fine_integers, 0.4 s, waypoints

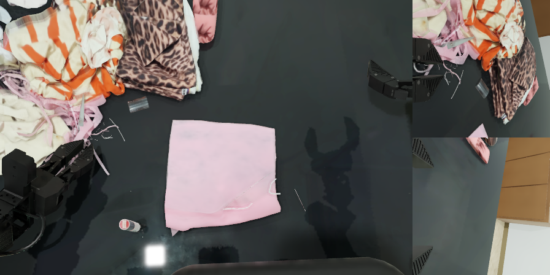R 485 -342 187, 80 21 -56, 27 -96 2, 108. L 359 295 42, 71 -33 -63, -46 -89 -5, 18. Camera 146 34 815, 28 -1 -96, -5 -100 0
48518,-34195,18652,-26499,-3746,-14166,10780,35918,29541,4230,26141,-6756,12711,1765

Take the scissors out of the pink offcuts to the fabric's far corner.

48518,-34195,18652,-26499,-3746,-14166,10780,35947,29193,1627,26063,-6718,12694,1174
